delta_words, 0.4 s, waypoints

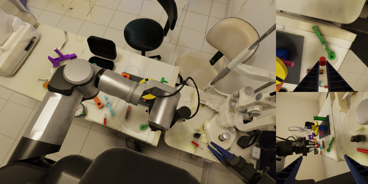R 310 630 -17, -59 32 74, 30 94 -16, 102. L 71 689 102, 1 100 1, -10 1 -99, 18. Camera 786, 0 94 33, 100 0 0

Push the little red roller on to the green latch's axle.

R right 0 tipaway 0 open 1 L right 11 down 33 near 7 tipaway 0 close 18
